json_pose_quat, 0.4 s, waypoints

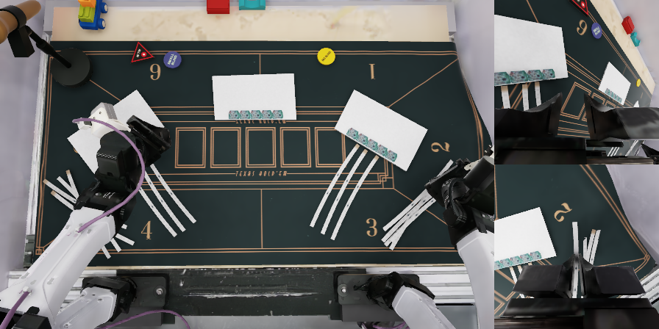R 259 -456 59, 44 -44 -78, -72 -69 -2, 8. L 371 227 74, 75 -1 -66, 43 -76 49, 45. Camera 209 17 813, 12 -1 -99, -1 -100 1
{"right": {"position": [0.259, -0.456, 0.059], "rotation": [0.123, 0.866, -0.374, 0.307], "gripper": 0.008}, "left": {"position": [0.371, 0.227, 0.074], "rotation": [0.145, 0.856, 0.316, 0.384], "gripper": 0.045}}

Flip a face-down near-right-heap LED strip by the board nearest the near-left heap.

{"right": {"position": [0.267, -0.459, 0.069], "rotation": [0.134, 0.859, -0.375, 0.323], "gripper": 0.001}, "left": {"position": [0.388, 0.160, 0.117], "rotation": [0.298, 0.815, 0.336, 0.365]}}
